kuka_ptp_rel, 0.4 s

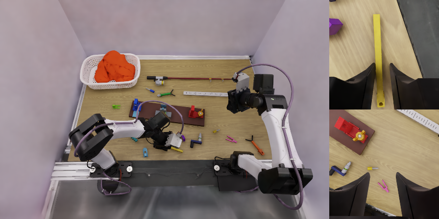R joints -4 60 63 -56 -18 -23, 248 -279 212, 59 28 -76, 42 -91 0, 45. L joints -55 88 38 -15 35 47, 109 25 19, -26 -62 -74, -93 36 4, 26. Camera -183 49 938, 49 -1 -87, -1 -100 1

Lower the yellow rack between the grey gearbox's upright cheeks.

R: GRIP(46.1)
L: PTP_REL {A1 -0.02, A2 -0.13, A3 -0.10, A4 -0.01, A5 0.02, A6 0.34}
L: GRIP(26.4)
